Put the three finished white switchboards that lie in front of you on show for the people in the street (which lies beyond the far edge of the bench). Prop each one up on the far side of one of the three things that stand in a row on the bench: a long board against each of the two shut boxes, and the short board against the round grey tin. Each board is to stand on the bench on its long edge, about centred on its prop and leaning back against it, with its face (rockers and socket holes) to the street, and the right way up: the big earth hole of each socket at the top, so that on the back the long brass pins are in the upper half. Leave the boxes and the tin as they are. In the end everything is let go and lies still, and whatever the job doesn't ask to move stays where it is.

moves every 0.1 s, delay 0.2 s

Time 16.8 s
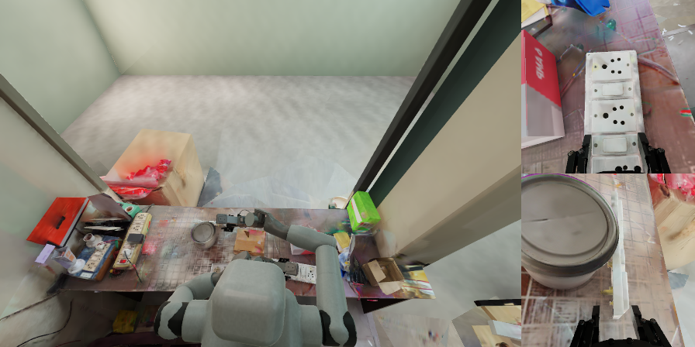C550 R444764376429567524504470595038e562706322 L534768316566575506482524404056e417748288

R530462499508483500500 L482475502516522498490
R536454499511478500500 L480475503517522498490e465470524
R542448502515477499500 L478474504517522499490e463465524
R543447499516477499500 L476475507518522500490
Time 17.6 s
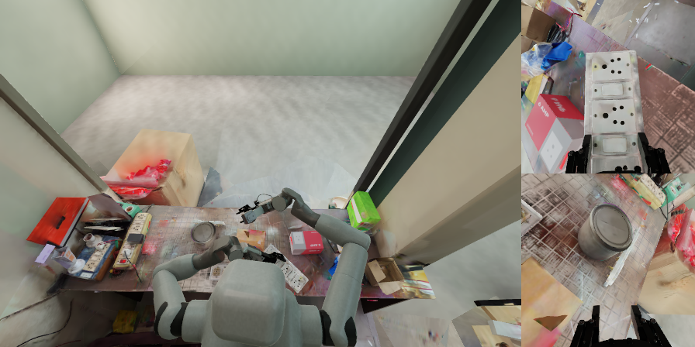C550 R473728368424565501453444568038e587687317 L519747316570571493435560454056e396728303

R537455483518480498500 L475475511519520502490
R537458482519480497500 L475476511519521502490
R535462481520480496500 L477476513519520502490e486465508
R533465479520481496500 L478476515518520503490e488462509
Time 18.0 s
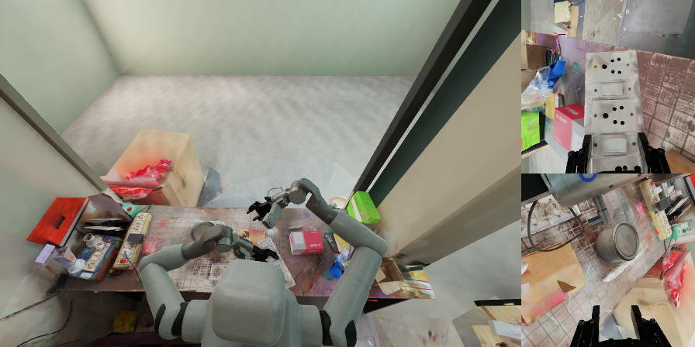C550 R486713361427568495436434540038e595681312 L510739318568573490426566487056e389716307

R530470478520481495500 L478477515518520504490
R528473477520481494500e515472481 L480478516518520504490
R523479477520481493500e513470481 L483478515518520505490e499468511
R521484479520482492500 L485479516518520506490e501463512
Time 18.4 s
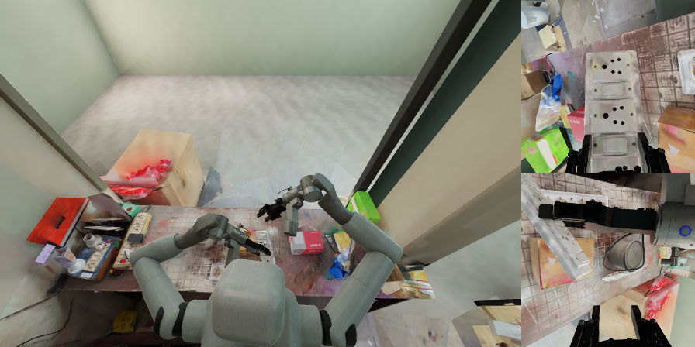C550 R499701351434575495425434500038e601675306 L501731323561578490426562527056e386704311

R514492484517485493500 L489484512515517506490
R507497489515488494500 L493488509512514505490
R502500494510491496500e501486494 L497493504507510504490
R500501497507494497500e500484494 L499496502505507502490e500479503
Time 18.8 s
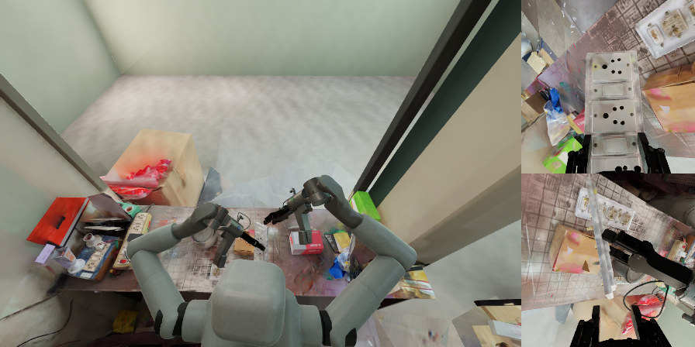C550 R506697342444583500422448464038e605666300 L496724329552585493435545561056e387692315

R502501501504498497500 L500499500502504501490e498482500
R500500500 L498499501
hold
hold
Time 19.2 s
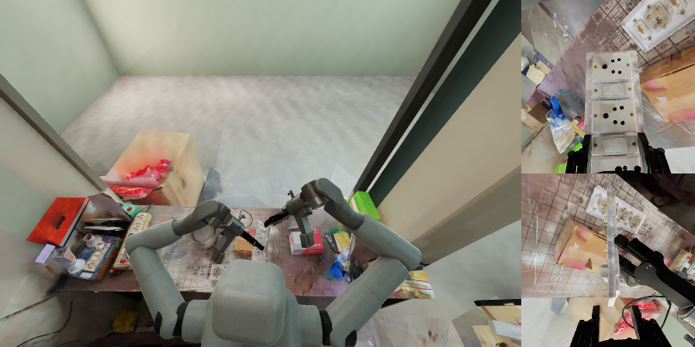C550 R506697341447585503423453457038e605663299 L495724330550586494437541566056e388687316

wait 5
R494508502
R488516503
R484522500
R483523498
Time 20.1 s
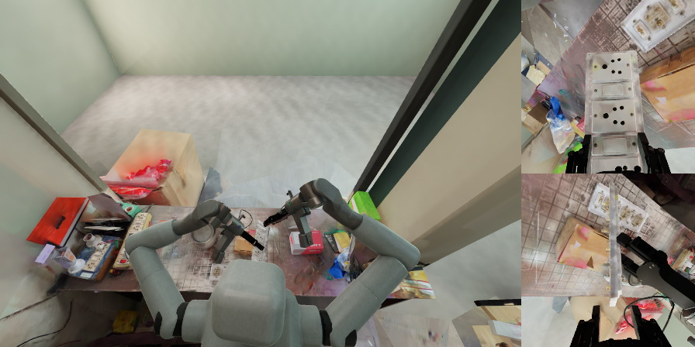C550 R505699343447585504422454457038e604664300 L495723330550586493438541566056e388687316

R486519497e496503506
R489515497e497500503
R495510498
R496506498
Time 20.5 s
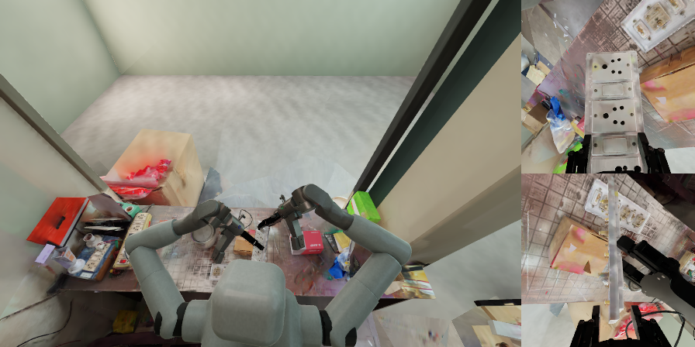C550 R499707343447585503423453457038e602667303 L495723330550586493438541566056e388687316

R498503498500499500471
R499502498500499501471
R499501498499500501481
R500500499499500500492
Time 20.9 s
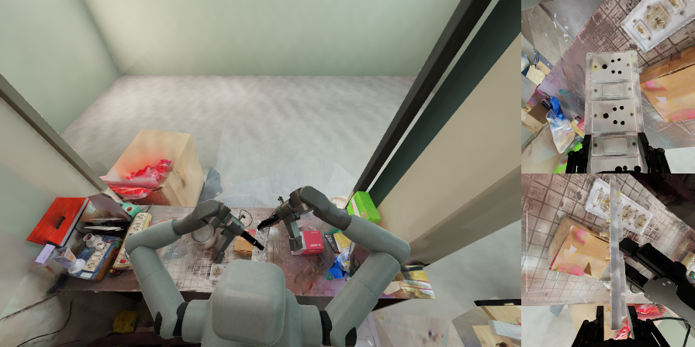C550 R498709343447585503423454456018e601667304 L495723330550586493438541566056e388687316

R500500499500500500492
R499501499500500500492
R500501499
R500500499
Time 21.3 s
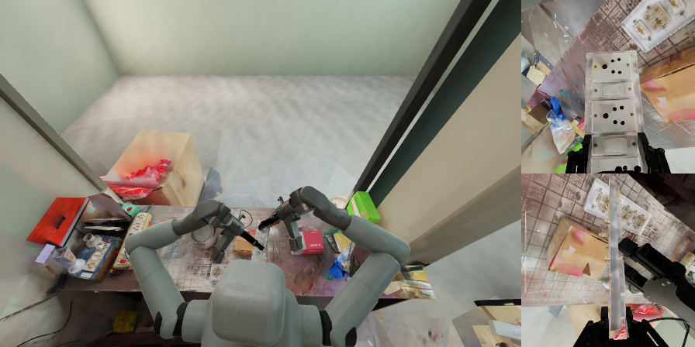C550 R498709343447585503423453456018e601667304 L495723330550586493438541566056e388687316

hold
hold
L500500500500499500514
L500500500500499500508
L499500500500500500505
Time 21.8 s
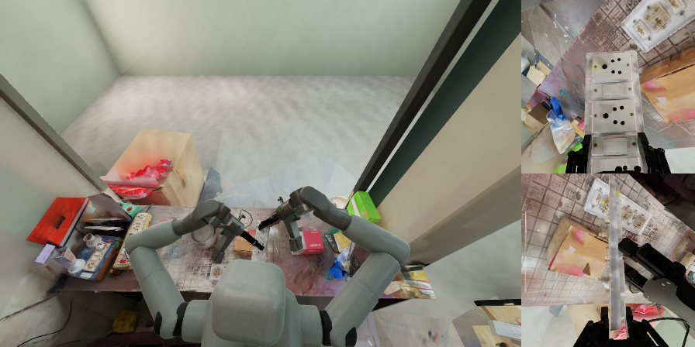C550 R498709343447585503423453457018e601667304 L495723330550586493438541566057e388687316

hold
hold
hold
L497495500
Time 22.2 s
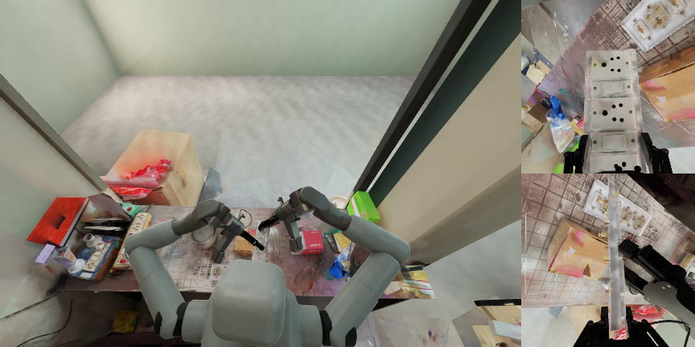C550 R498709342447585503423453457018e601667304 L495723330550586494437541566064e387686316

L494489500
L489485501496495499500
L486483502491489498500e484473484
R501502505498509504490 L484489501486483498500e481475479
R503504509497519508490 L483494500484480498500
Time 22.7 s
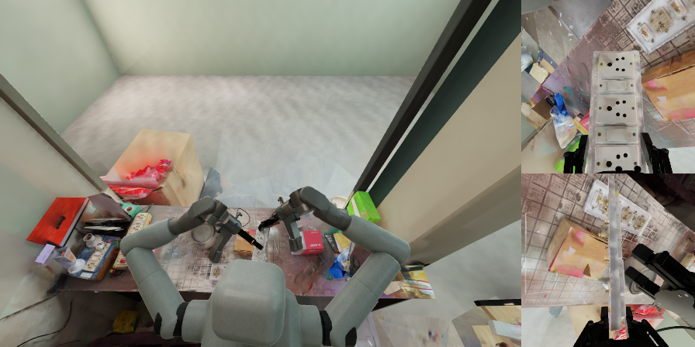C550 R498709342447585503423453457018e602667303 L493718329552585491436546561064e385684314

R508509511495522510490 L484502497482480498480
R509512513493521511490 L484506495481480498480
R510516517491521511490 L484511494481480498487
R510519518490521511490 L483514493481480498500e483500473
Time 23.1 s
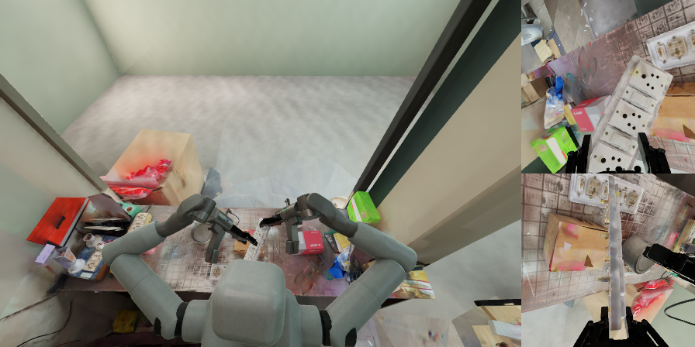C550 R499710347439578514421442479018e607672298 L487716328558580486425559529051e377679305

R510521519489520511490 L484516491480481498500e484501471
R510522519488519511490 L484517491481480499500
R509524519487519511490 L485520491481480499500
R509525520486519511490 L485522489480480499500
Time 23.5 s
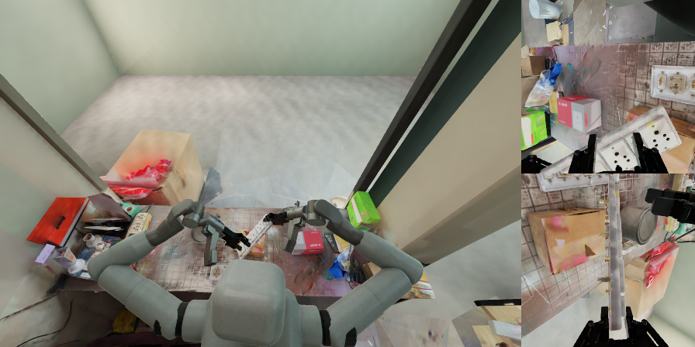C550 R503716356432569524431428511018e612678292 L481721326564575482423563490044e370680294

R508527519484518510490 L485524489480480499500
R508528518483517510490 L485525489481480498500
R506529517482517509490e499517501 L486527489481480499500
R505530516482516509490e497517503 L486529489480480499500
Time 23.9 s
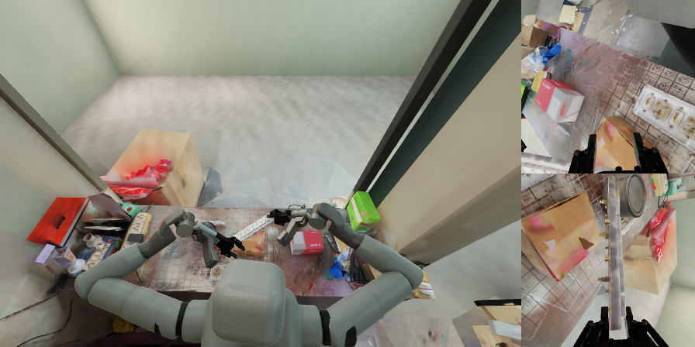C550 R506725364428563530451424542018e614683290 L475729323570569482432556452044e365683283

R502529514481515508490 L486530489480480499500
R502530514480515507490 L486532489480479499500
R501532511480515506490 L488533489481479500500
R500533509480514505490 L488534489481479500500
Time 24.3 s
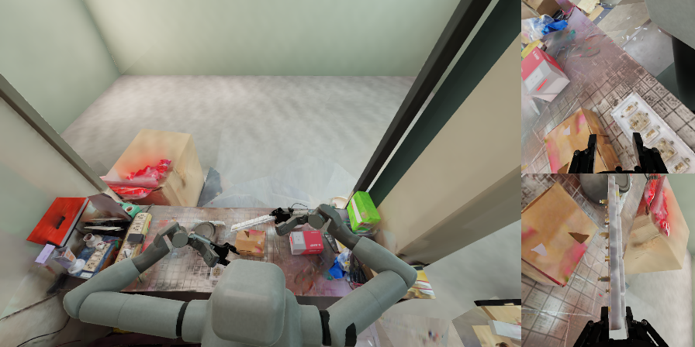C550 R509735372427561531475433570018e612689291 L470740320575564486452540422044e362684271

R498534506479513504490 L489534490481479499500
R498535505479513503490 L490536490481479499500
R498532500481511501490 L493531491483482500500
R498528497484509500490e492515506 L495526493486485500500
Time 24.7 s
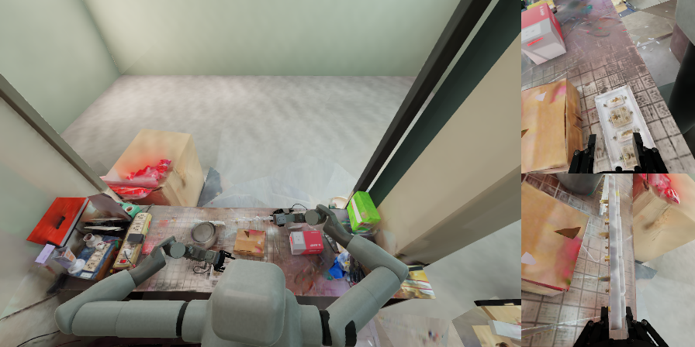C550 R509748376428563529497456590018e609693295 L465753318579562494479517404044e362684263

R497520496489506500490e494513503 L497517496491490500500
R497513496493503501490 L498512496493493500500
R497506498497501501490 L499506499496496500500
R498502499 L499503499
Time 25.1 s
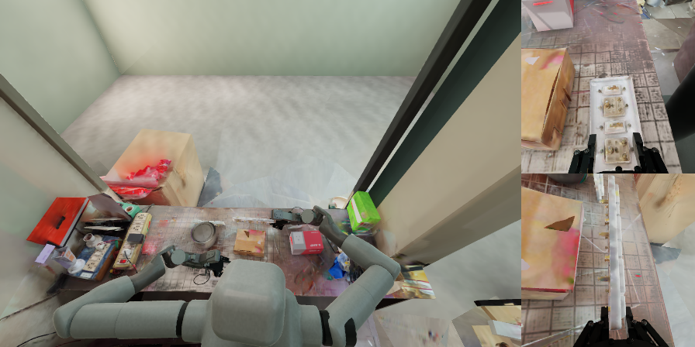C550 R509759376431568524509475596018e607697298 L463762316579561499498500400044e362684261

R498499499
R498499499
R498499499
R498499499
R498499499
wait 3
